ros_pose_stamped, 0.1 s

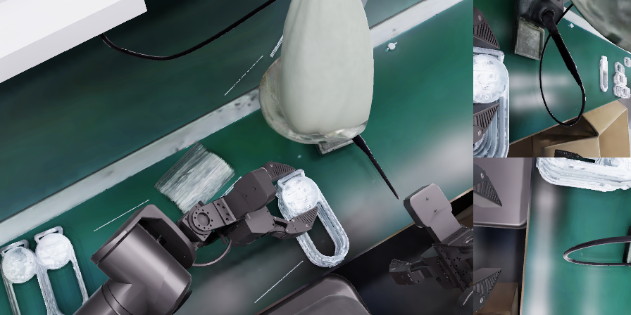R 103 -320 50, 20 -1 -98, 8 -100 2, 82. L 287 -193 82, 2 -79 -62, -100 0 -4, 71. Camera 146 11 1051, 25 -14 -96, -49 -87 0
right_pose: {position: {x: 0.1027, y: -0.3201, z: 0.0501}, orientation: {x: 0.994, y: 0.039, z: 0.102, w: 0.008}}
right_gripper: {position: 0.0815}
left_pose: {position: {x: 0.2872, y: -0.1933, z: 0.0820}, orientation: {x: 0.629, y: -0.643, z: 0.322, w: 0.296}}
left_gripper: {position: 0.0714}

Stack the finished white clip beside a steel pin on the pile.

right_pose: {position: {x: 0.1027, y: -0.3199, z: 0.0502}, orientation: {x: 0.994, y: 0.039, z: 0.102, w: 0.008}}
right_gripper: {position: 0.0816}
left_pose: {position: {x: 0.2882, y: -0.1925, z: 0.0801}, orientation: {x: 0.630, y: -0.642, z: 0.322, w: 0.295}}
left_gripper: {position: 0.0576}
